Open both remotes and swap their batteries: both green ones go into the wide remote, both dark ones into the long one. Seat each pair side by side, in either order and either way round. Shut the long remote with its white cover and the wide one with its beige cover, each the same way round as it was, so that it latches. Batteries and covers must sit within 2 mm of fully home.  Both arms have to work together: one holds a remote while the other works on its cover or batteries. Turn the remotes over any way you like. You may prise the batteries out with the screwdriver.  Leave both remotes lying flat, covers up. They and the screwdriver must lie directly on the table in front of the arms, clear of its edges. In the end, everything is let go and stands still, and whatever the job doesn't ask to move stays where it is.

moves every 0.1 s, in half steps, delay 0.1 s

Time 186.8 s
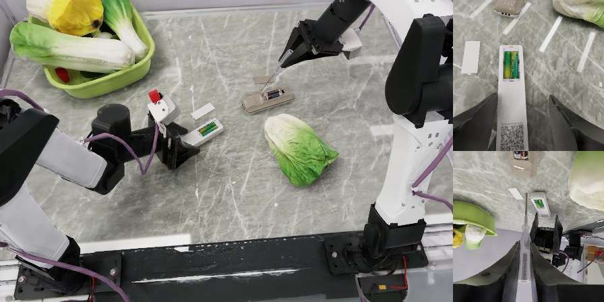C561 R531642375458590495534511407014 L476664348583526549553487416062

R441502477507492484490 L475416517537486482500
R437500476509492482490 L496422536539492484500
R449498483509494484490 L502430538537494486500
R439494479509492484490 L502444536533496488500
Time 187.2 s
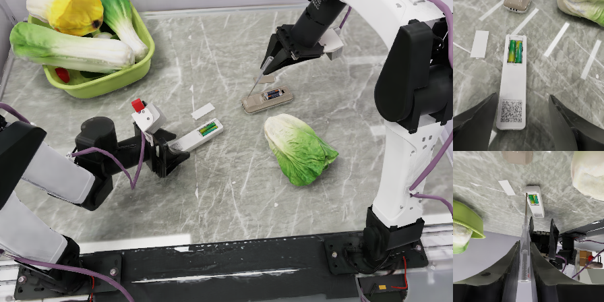C561 R519641369464593493543509410014 L471663345581522554558488419062

R435492482511492485490 L502452532531496488500
R446490491511494487490 L502448532531496488500
R441492487511492487490 L502450532528496494500
R447500485507494484490 L504448534528498498500
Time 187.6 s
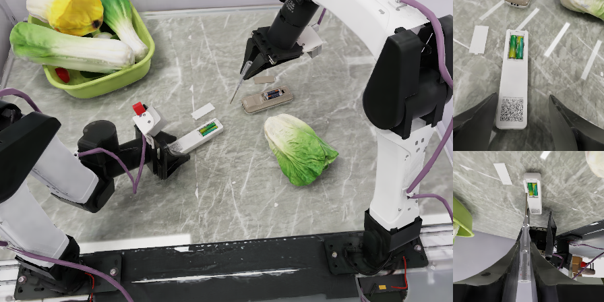C561 R509638366467594495549513414014 L471666344581523554558486420062

R453508487505494482490 L504450534526498499500
R462516492501496484490 L506450534526498499500
R472532494497498484490 L506452536526498501500
R480542499493500482490 L508450539526500501500
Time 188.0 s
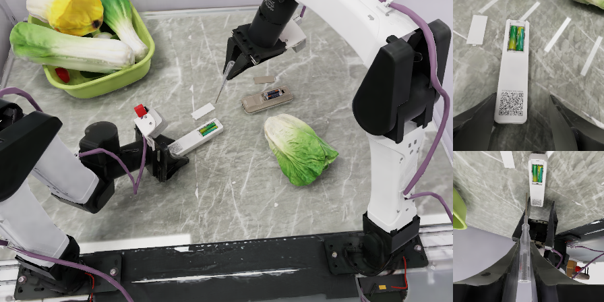C561 R502635363470595498554515417014 L470669344579528554559485421062

R482544499495500482490 L512450541526500503500
R482538501497500486490 L514444543528502502500
R490540501495500486490 L516442543528502502500
R496542506495502488490 L514446541526502501500
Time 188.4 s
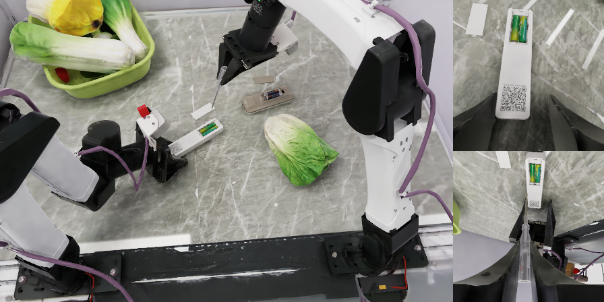C561 R499637362473596496556512418014 L469671344578532554560486421062

R499546510493502488490 L514452539524502501500
R500550508493502488490 L514456539524502501500
R500550508493502488490 L514458537522500501500
R500542508495502488490 L512458535522500501500
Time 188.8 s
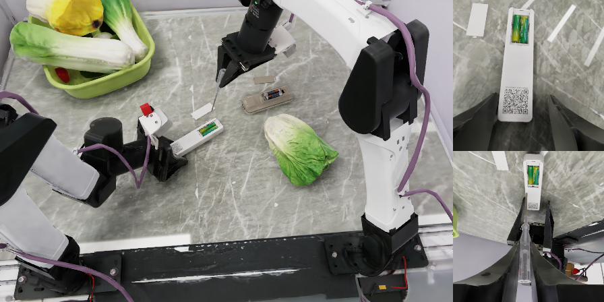C561 R499639362475597495556510418014 L469671345577534553560488421062

R500538506495502490490 L512458533520500499500
R500534506497502490490 L510458531520500497500
R500532506497502490490 L510458531520500497500
R500530506497502490490 L510456531520500497500
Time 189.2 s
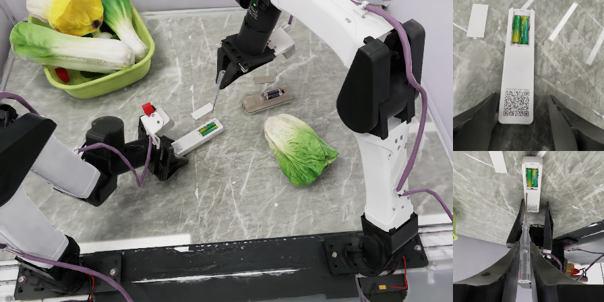C561 R499640362475597494556509417014 L470671345577535553560489421062

R500530506497502490490 L510458531520500497500
R500528504496502492490 L510458529520500497500
R500518502 L511458527520500495500
R502504502 L509462521518502495500
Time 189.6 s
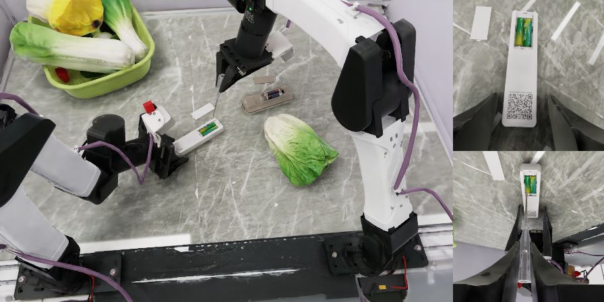C561 R499644363479597492555505417014 L470670347576535554561491421062

L507470514514502495500
L505478510510502497500
L504486506506502496500
L502492502
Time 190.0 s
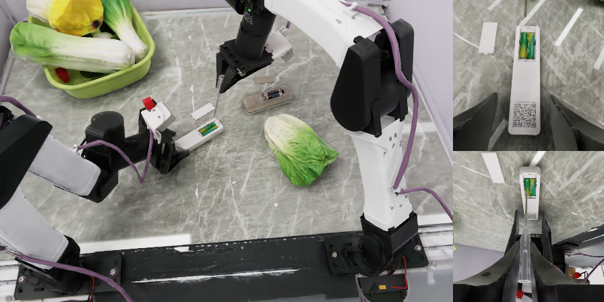C561 R499644363480598492555505417014 L471667349577531556560495420062

L502496500
L502500496
L502504494
L502504496
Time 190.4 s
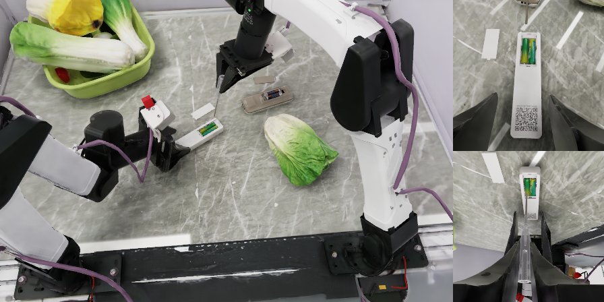C561 R499644363480598492555505417014 L471665349577529557560496420062

L500504496
L500504496
L500504498
L500504498
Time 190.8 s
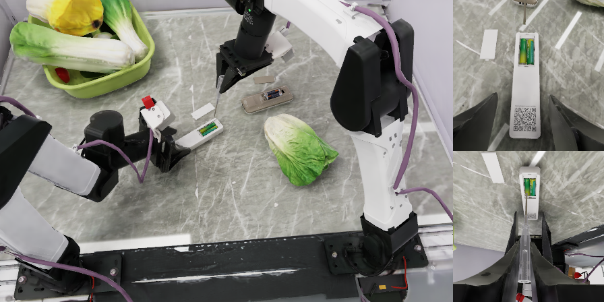C561 R499644363480598492555505417014 L471665349578529556559496419062

L498504498
L498504498
L498504498
L500504498
R502500498502498498490 L498514496
R506504494 L498524494
R508506492502498496490 L498534494
R513508489502496494490 L496540492
R515510489502496494490 L496530492
R515508487504496494490 L494514492
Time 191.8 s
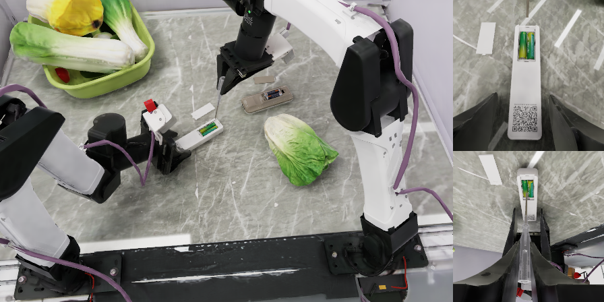C561 R500645362481598491555503417014 L471670349578530555559495420062

R515504487506494494490 L496504494
R515500489508494494490 L496504494
R515496489510492497490 L496508492
R515498489510492497490 L497510490
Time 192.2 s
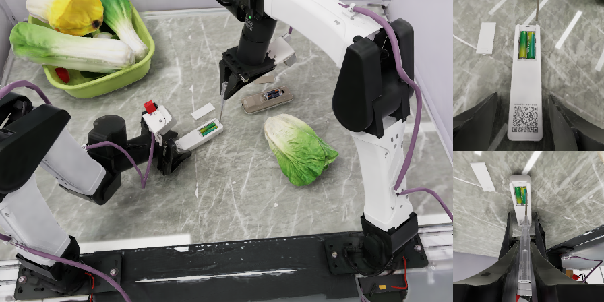C561 R502647361484598490556501417014 L471669349578528556559496419062

R511498489508492496490 L496510492496498502460
R506496494508494498490 L496508494496498502460
R502494496508494498490 L498504498498498500469
R502494494506494498490 L498504500498498500486
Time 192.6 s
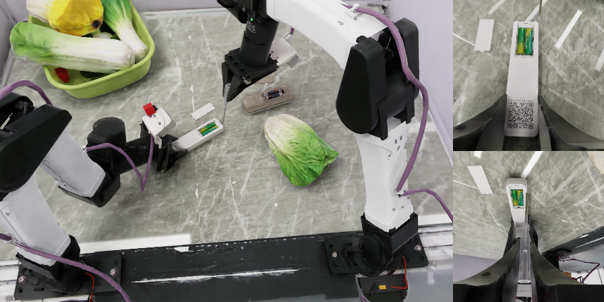C561 R503648360485599491557501418014 L471670348578529556559496419035

R502494494506494498490 L498504500498498500486
R502494494506496500490 L498504500498498500486
R502494494504496500490 L502504496
R502494496 L507504490498496502490
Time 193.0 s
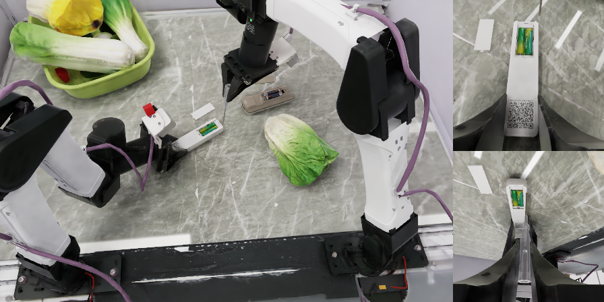C561 R503647360486599492558502418014 L471670348578529556559496420035

L509504486
L511504483498494502490
L505504486
L505504486496494500490
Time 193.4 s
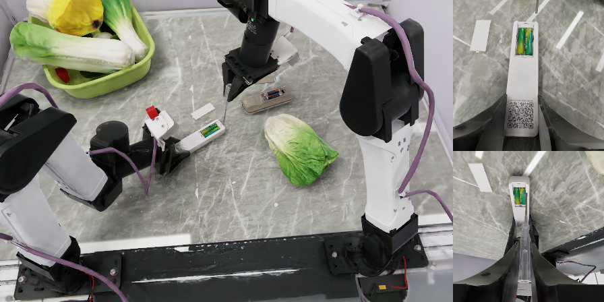C561 R504646360486599493559503419014 L473670346577528557561497421035

L505504486496494500490
L505504486
L503506490
L498508494
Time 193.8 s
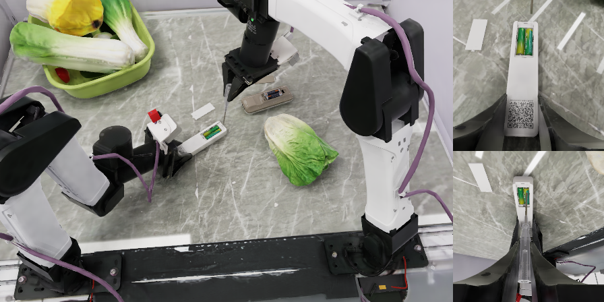C561 R504646360486599493559503419014 L474670345576528559562496422035

L496508496
L498508496
L498508496
L498508496
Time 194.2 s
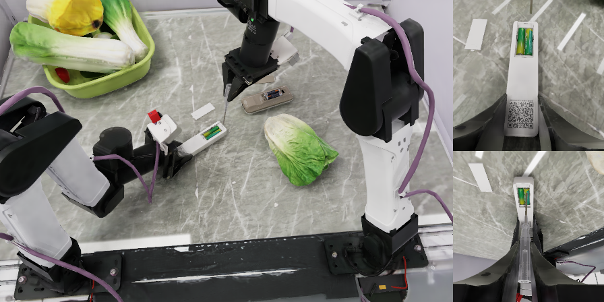C561 R504646360486599493559503419014 L474670345576528559562496422035

L498508498
L498508498
L498508496
L498508496
L498508496
L498508496
L498508498
L498508496
L498508496
R498506502 L498508498
R496510502 L498506498
R494514502498500498490 L498506496
R492520502 L498506498
R490524501496498496490 L498506498
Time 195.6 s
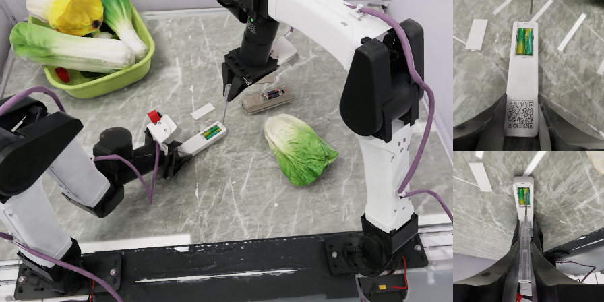C561 R503647359486599493559503419014 L474670345575528559563496422035

R490528505496498496490 L498506498
R494524506 L498506496
R496516506 L498506498
R498508506 L498506498
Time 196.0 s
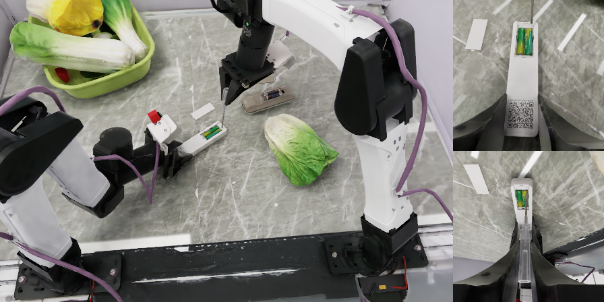C561 R502649359487599491560501420014 L474670345575528559563496422035

R498504506 L498506498
R498504506 L498506498
R498504506 L498506498
R498506506 L498506498
R498506506 L500506496
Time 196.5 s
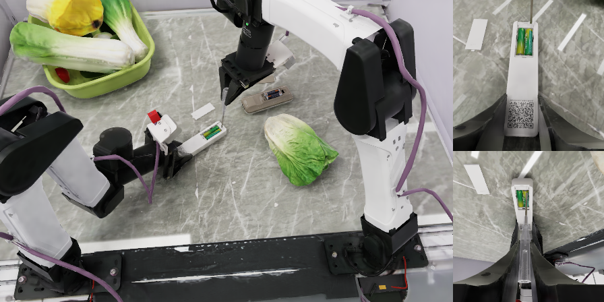C561 R502649359487599491560501420014 L474670345575528559563496422035

R500506504 L500506496
R500504504 L500506496
L498506498
L498506498
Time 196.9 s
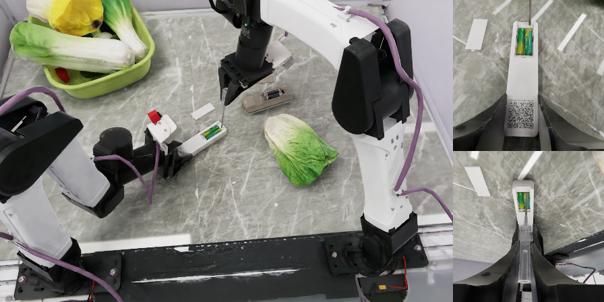C561 R502650360488599491560500420014 L474670345575528559563496422035

L498506498
R498502500 L498506498
R498504500 L498506496
R496506500498500500490 L498506496
R496510500 L500506496
R496510498 L498506496
R496508498 L498506498
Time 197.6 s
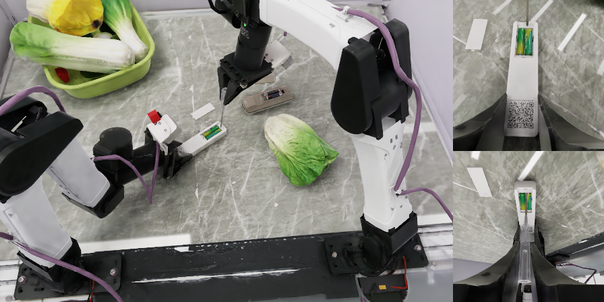C561 R501651360488599492560501420014 L474670345575528559563496422035

R496506496 L498506498
R496506496496498500490 L498506498
R496512496 L500506498
R496516498494498498490 L500504498
R498520496494500496490 L500504498
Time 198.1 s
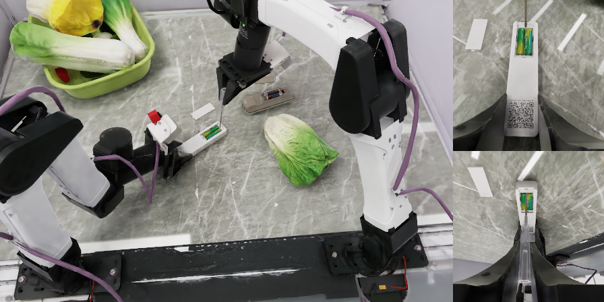C561 R501651361488599491560501420014 L474670345575528559563496422035

R498520498494500496490 L498504498
R500512496 L498504498
R502506496 L498504498
R502504496 L500504498
